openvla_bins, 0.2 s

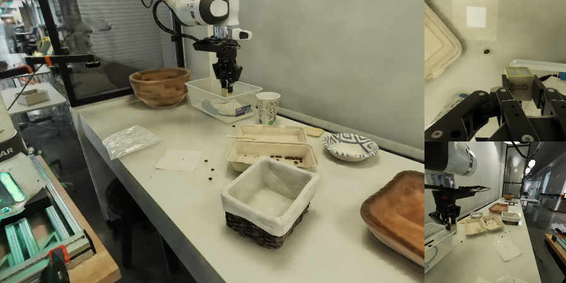R 56 -198 971, 5 90 44, -64 -31 70, 30. Camera 413, -5 -89 -45

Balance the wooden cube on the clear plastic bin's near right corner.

128 128 128 128 128 128 0
